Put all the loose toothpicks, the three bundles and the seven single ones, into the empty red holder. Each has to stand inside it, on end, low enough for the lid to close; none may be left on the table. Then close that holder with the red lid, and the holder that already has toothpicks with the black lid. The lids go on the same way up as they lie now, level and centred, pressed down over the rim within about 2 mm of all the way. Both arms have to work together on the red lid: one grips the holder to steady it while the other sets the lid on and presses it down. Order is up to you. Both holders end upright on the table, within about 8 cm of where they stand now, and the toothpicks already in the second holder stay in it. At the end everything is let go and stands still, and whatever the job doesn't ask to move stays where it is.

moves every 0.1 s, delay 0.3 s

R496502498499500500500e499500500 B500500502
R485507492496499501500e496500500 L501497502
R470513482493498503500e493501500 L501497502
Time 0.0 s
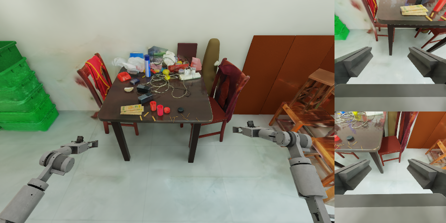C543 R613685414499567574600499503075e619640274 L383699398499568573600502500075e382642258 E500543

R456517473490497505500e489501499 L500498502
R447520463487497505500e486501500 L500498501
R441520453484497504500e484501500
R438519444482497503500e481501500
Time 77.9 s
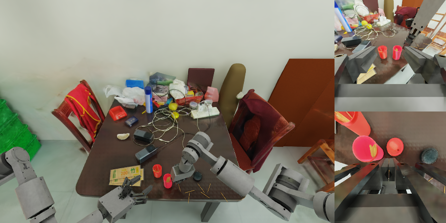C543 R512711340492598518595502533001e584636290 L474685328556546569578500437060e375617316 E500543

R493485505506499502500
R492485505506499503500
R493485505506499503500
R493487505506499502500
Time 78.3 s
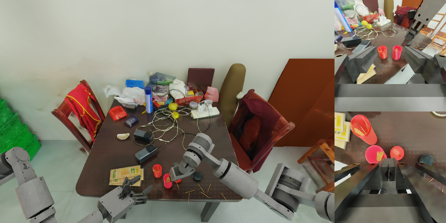C543 R509705341488596526594502534001e586637290 L474685328556546569578500437060e375617316 E500543

R492488504507499502500
R494491503507499502500e507501502
R495494502506499502500e509501503
R495495503506499502500
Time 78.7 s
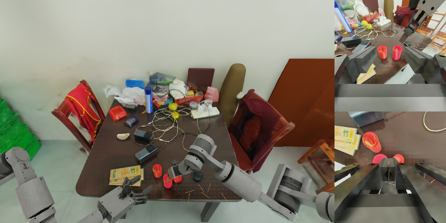C543 R506699344485592535594502535001e587637289 L474685328556546569578500437060e375617316 E500543

R495496503506499503500
R495498503506499503500
R494498503506499502500
R492497504507499502500
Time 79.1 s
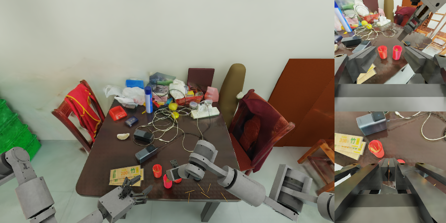C543 R503696345481588543593502537001e590638289 L474685328556546569578500437060e375617316 E500543

R491497505507500502500
R492498504506499502500e504500502
R492498504506499503500e506500503
R494501504506499503500
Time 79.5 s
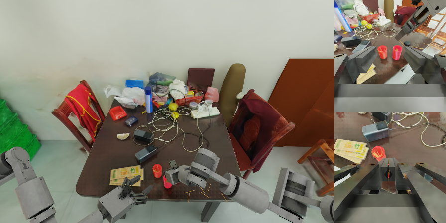C543 R501695347477583552593502538001e592640287 L474685328556546569578500437060e375617316 E500543

R495503502506499502500
R497505500507499502500
R499506499507499502500
R501507498506499502500
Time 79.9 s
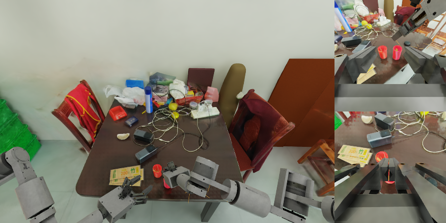C543 R497695348473576559592503539001e594640286 L474685328556546569578500437060e375617316 E500543

R501506497506499502500
R501506497506499502500
R501506497506499502500
R501505497507499502500
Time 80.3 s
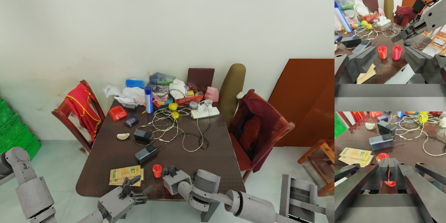C543 R496697348469569566591502541001e598642282 L474685328556546569578500437060e375617316 E500543

R501505497507499502500
R501503498503499501500
R501502498503499501500
R501503498505500502500e504504481
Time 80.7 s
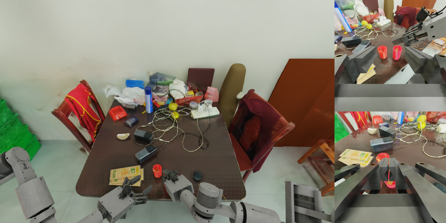C543 R496699346466560572591502542001e602644277 L474685328556546569578500437060e375617316 E500543

R500503498504500501500e502504481
R500503498503499502500
R501502498504499502500
R501502498504500501500
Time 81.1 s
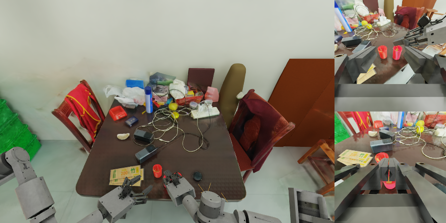C543 R498701346465556575591501542001e604645273 L474685328556546569578500437060e375617316 E500543

R500502498504499501500e500502483
R501502498505499501500e502502481
R501502497504500502500
R500502498504499502500
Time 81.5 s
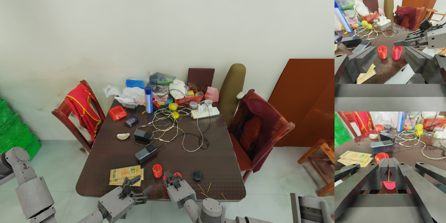C543 R498701346463551578590501543001e605646269 L474685328556546569578500437060e375617316 E500543

R500502498505499501500
R500501498503499500500e498501486
R500501499e498501487
R501503499
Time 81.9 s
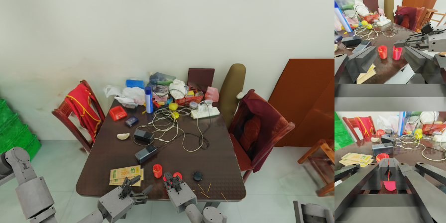C543 R498702345461544581590501543001e605646263 L474685328556546569578500437060e375617316 E500543

R500503500
R499502500
R500502500
hold
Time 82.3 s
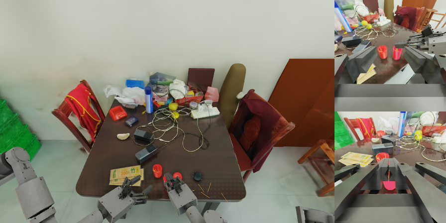C543 R498703344460543581590500544001e605646260 L474685328556546569578500437060e375617316 E500543

Re497500493
R499501500e497500492
hold
hold
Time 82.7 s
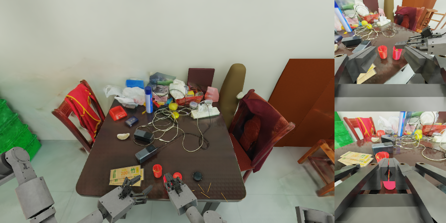C543 R498704345460543581590500544001e605646260 L474685328556546569578500437060e375617316 E500543

hold
hold
hold
hold
hold
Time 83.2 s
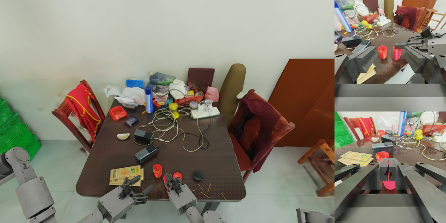C543 R498704344460543581590500544001e605646258 L474685328556546569578500437060e375617316 E500543

hold
R500499500500500500511
R500500500500500500511
R501500500500500500508
hold
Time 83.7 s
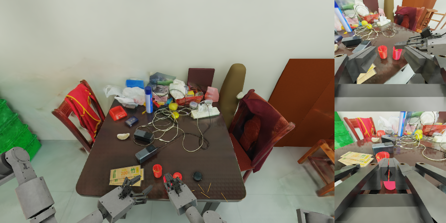C543 R498704344460543581590500544003e604646258 L474685328556546569578500437060e375617316 E500543

hold
hold
hold
R500493500
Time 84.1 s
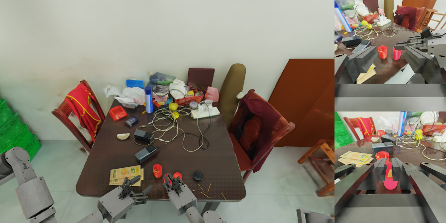C543 R498704344460543581590500544011e604646258 L474685328556546569578500437060e375617316 E500543

R500486500
R504489499496507503500
R507495498491513505500
R507496498489514505500
R507496497489514505500
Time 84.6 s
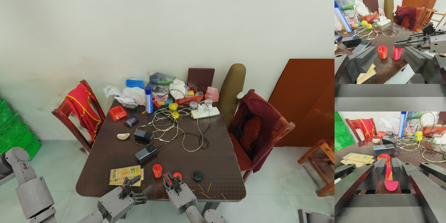C543 R498701345461544581590501543011e604646257 L474685328556546569578500437060e375617316 E500543

R507496497489515506500
R507496498489515506500e480497502
R507496498489514505500e481497508
R507496498489514505500
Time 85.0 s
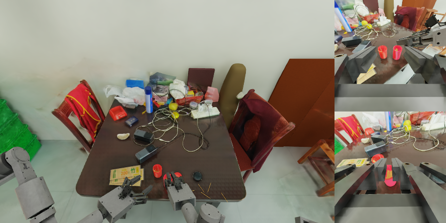C543 R502700344475554580597513521011e596646252 L474685328556546569578500437060e375617316 E500543

R507495498489515505500
R506495497489514505500
R506495497490514506500e484496517
R507495498490515505500e487496524
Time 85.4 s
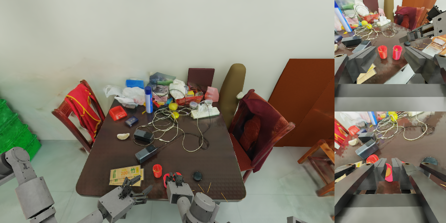C543 R506698342490568573597522493011e586644253 L474685328556546569578500437060e375617316 E500543

R506494499490514504500
R506495498489514505500
R506496498489514506500e489494522
R507495498489514506500e493495528
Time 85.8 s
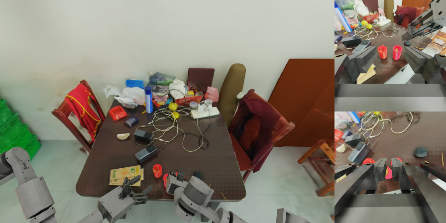C543 R509695342499578563591527468011e579641259 L474685328556546569578500437060e375617316 E500543

R507494499490514505500
R507495499490514505500
R506495498489514505500e494493525
R507495497489514505500e498493531
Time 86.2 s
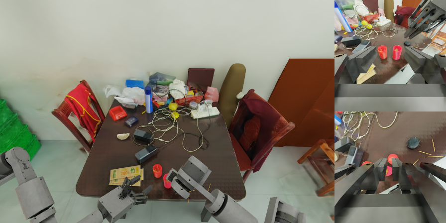C543 R512694340504586550581527447011e573639265 L474685328556546569578500437060e375617316 E500543

R507494499490513505500
R507495499490514505500
R507496498489514505500e500493525
R506495498489514505500e505493529
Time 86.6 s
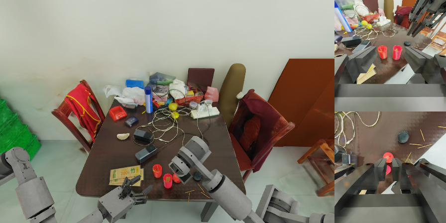C543 R515692339506594534565522427011e570636274 L474685328556546569578500437060e375617316 E500543

R507494499489514505500
R507495498489514505500
R507495498490514505500
R507495499490515505500e510496521
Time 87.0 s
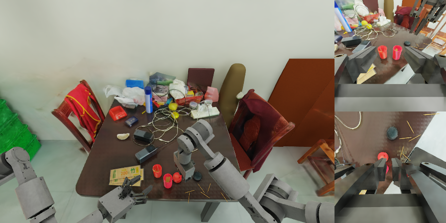C543 R517690338504599516546513412011e569633283 L474685328556546569578500437060e375617316 E500543

R503498499494508503500e511498518
R501499502
hold
hold
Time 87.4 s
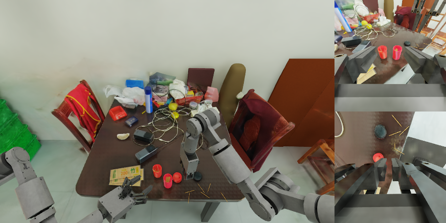C543 R520688337499600501526501403011e570631289 L474685328556546569578500437060e375617316 E500543

hold
R503511500e504503497
R511537501e515511490
R522565499e526517482
R530578494e531520477
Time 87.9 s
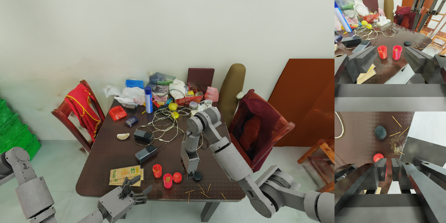C543 R521689337499600501526501403011e572631289 L474685328556546569578500437060e375617316 E500543

R532573488e529517477
R524548489e520510485
R510519495e507503495
R502503500
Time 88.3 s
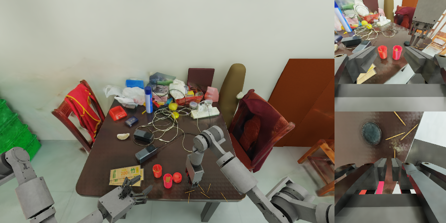C543 R530716336499600501526501403011e581637283 L474685328556546569578500437060e375617316 E500543

hold
hold
hold
R499501501
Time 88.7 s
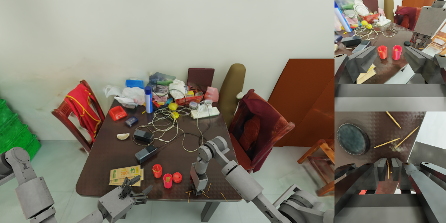C543 R534725333500600500526500403011e586640279 L474685328556546569578500437060e375617316 E500543

R497502501499499500500
R497502501
R498502501
R499502501e505499508
R500503501e507499509
R501503501
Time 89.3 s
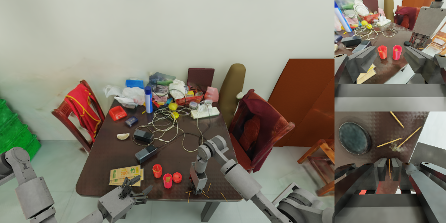C543 R534725334500600499527499404011e586639281 L474685328556546569578500437060e375617316 E500543

hold
hold
hold
hold
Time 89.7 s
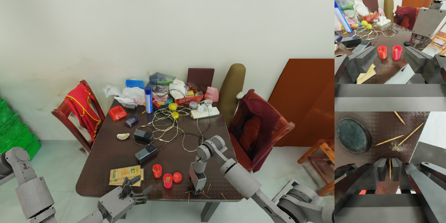C543 R533726334499600499527499404011e587639282 L474685328556546569578500437060e375617316 E500543

hold
R500499501
R499499500
R500500500
hold
hold
R499500500500499499494
R500500500500500499494
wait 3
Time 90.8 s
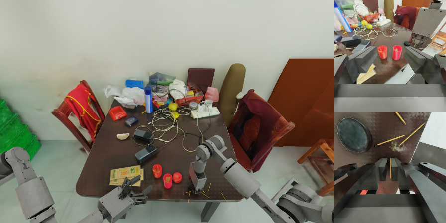C543 R533726335500600499527500404004e587639283 L474685328556546569578500437060e375617316 E500543

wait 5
R499494501501499500500
R498487502501498500500
R496485503504494498500
R495485505506491497500
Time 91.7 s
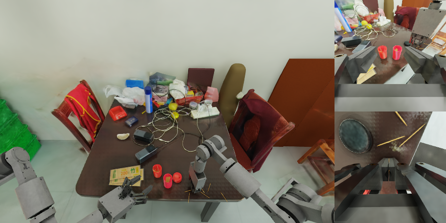C543 R533726335500600500527500404001e587639283 L474685328556546569578500437060e375617316 E500543

R493485505507491497500e503499505
R492485506507491497500e503499507
R492485505507490497500
R493485506507491497500
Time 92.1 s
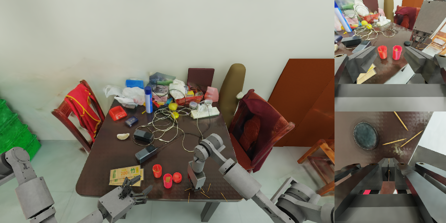C543 R532720336503600506536505407001e586639283 L474685328556546569578500437060e375617316 E500543

R492485505507491497500
R491484505507491497500
R492484506507491497500e501497510
R491485505507491497500e501497512
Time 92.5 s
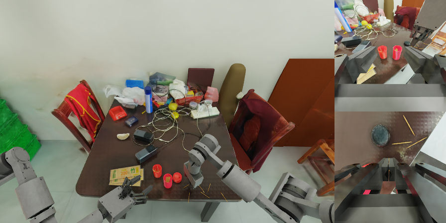C543 R528713339506598519550514415001e587639285 L474685328556546569578500437060e375617316 E500543

R492484506507491496500
R491484505506491497500
R491485505507491497500
R491485504507491497500
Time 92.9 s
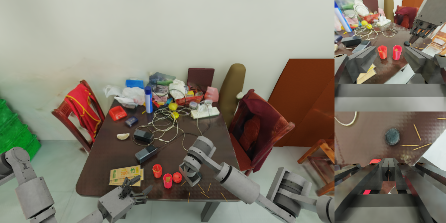C543 R525707340507596529561519423001e586638287 L474685328556546569578500437060e375617316 E500543

R489486504507491497500
R489488505507491497500e499496511
R490492504507491497500e501496512
R491494504507491497500
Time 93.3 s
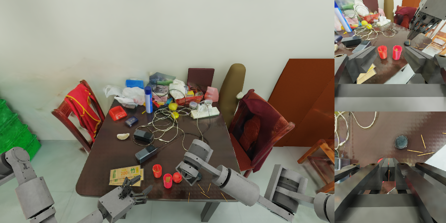C543 R521700343507592539572523434001e585637289 L474685328556546569578500437060e375617316 E500543

R491495504507491497500
R491497503507490496500
R489497503506491496500
R487497504506492497500
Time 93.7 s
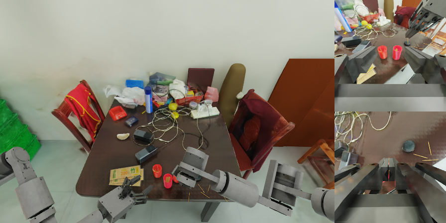C543 R517697344505587549581526447001e585636292 L474685328556546569578500437060e375617316 E500543

R491498503504495499500
R492498503504494498500
R488497504506492497500e499498505
R492498502504495498500
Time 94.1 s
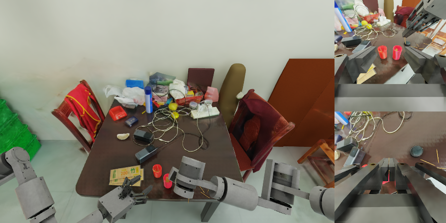C543 R512696346501582558588526461001e585636292 L474685328556546569578500437060e375617316 E500543

R492500501504494498500
R489501503506492497500
R490503502507491497500
R492505501507491497500e507508487
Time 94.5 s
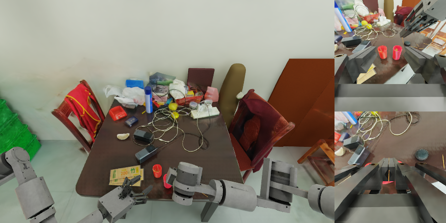C543 R509695347498577563592526471001e584635293 L474685328556546569578500437060e375617316 E500543

R495506499507491497500e509510482
R497508497507491497500
R497507497507491497500
R497506498507491497500e512509482
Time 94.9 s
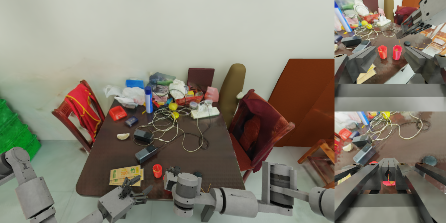C543 R504696348492570571596524486001e586637291 L474685328556546569578500437060e375617316 E500543

R497506498506491496500e513511477
R497506497506491497500
R498506497507491497500
R498505498507491497500e513507482
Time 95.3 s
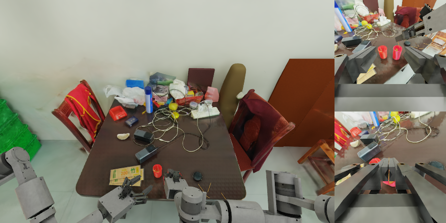C543 R502698347485563576598520503001e590640285 L474685328556546569578500437060e375617316 E500543

R497504498507491497500e513508477
R499505496506492497500
R499503498503495498500
R499503499504495498500e507504483
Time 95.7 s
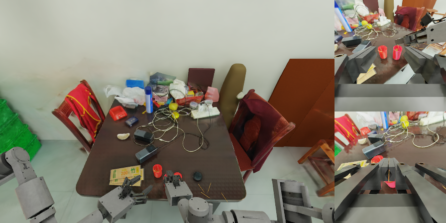C543 R500700346476556580597515518001e596643280 L474685328556546569578500437060e375617316 E500543

R498503498505494498500e509506477
R500504497504495498500
R499503497504495498500
R499502498504494498500e508503484
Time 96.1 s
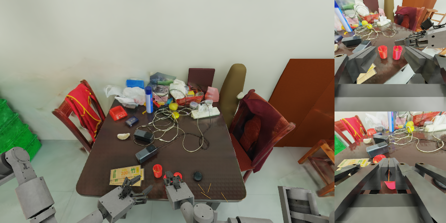C543 R500702344470550581595510529001e600644274 L474685328556546569578500437060e375617316 E500543

R499502498504494498500e508504478
R501503498502497499500
R500502498503497498500
R499502498504495498500e505502486
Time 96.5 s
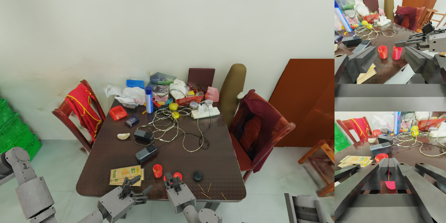C543 R499702344464546581592505538001e603646269 L474685328556546569578500437060e375617316 E500543

R498502498503495498500e506502482
R501503498
R501503499
R500503500
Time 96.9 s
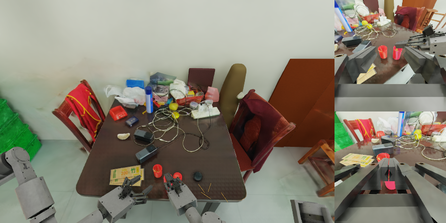C543 R498703343460543581590502543001e605646265 L474685328556546569578500437060e375617316 E500543

R500502500e497501486
R500502500e497501483
hold
R500501499
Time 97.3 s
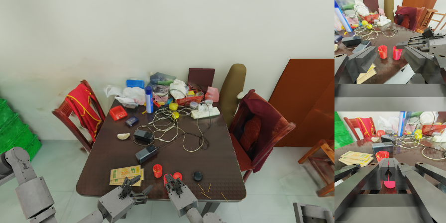C543 R499704344460543581590500544001e606646262 L474685328556546569578500437060e375617316 E500543

R500501500
hold
hold
hold
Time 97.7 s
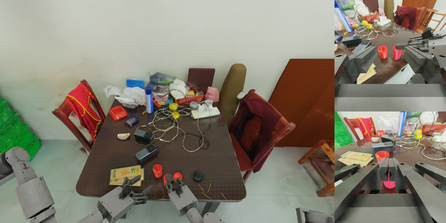C543 R499705344460543581590500544001e605646259 L474685328556546569578500437060e375617316 E500543

hold
R500500500500500500512
R500500500500500500511
R500500500500500500508
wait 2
